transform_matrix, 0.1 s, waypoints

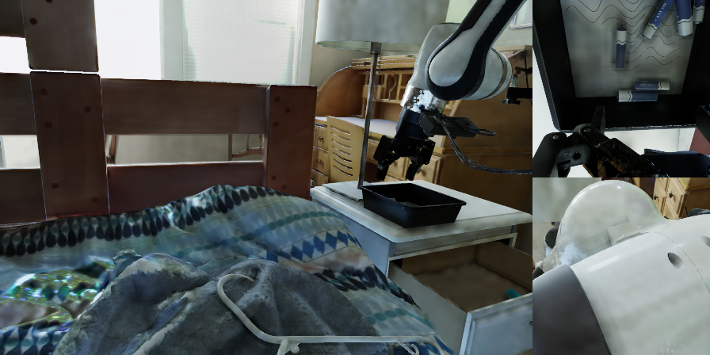R 597 -161 150, 22 -3 -97, 42 91 6, 86. Camera 280 671 359, 63 -73 -25, -75 -66 4
matrix: -0.881 0.420 0.220 0.597 0.423 0.905 -0.033 -0.161 -0.213 0.064 -0.975 0.150; gripper: 0.086

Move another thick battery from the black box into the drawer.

matrix: -0.876 0.434 0.210 0.596 0.437 0.899 -0.035 -0.163 -0.204 0.061 -0.977 0.150; gripper: 0.085
